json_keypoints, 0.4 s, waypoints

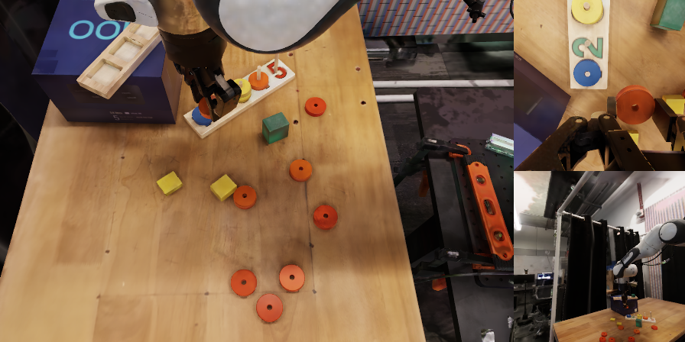R 627 3 110, -3 -2 -100, -70 71 0, 35. Camera 530 328 552, 4 -45 -89, -100 -9 0
{"arm": {"points": [630.8, 6.1, 230.2, 646.6, -16.3, 110.2, 608.1, 23.0, 110.4]}}

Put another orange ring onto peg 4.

{"arm": {"points": [567.5, -121.0, 206.9, 574.3, -128.5, 86.8, 559.3, -113.3, 86.9]}}
